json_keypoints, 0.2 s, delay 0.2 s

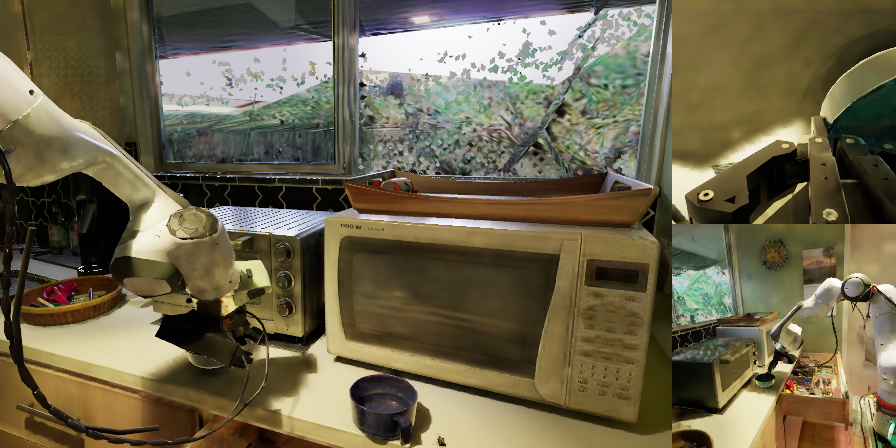R 630 -66 42, 47 25 -84, -16 97 20, 4. Camera 52 -625 438, 85 49 -19, 50 -87 -1
{"arm": {"points": [573.2, -96.0, 143.3, 631.8, -77.3, 39.6, 627.9, -53.7, 44.5]}}

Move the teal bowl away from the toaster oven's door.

{"arm": {"points": [565.3, -95.8, 163.1, 623.0, -74.3, 59.6, 619.9, -54.6, 64.0]}}
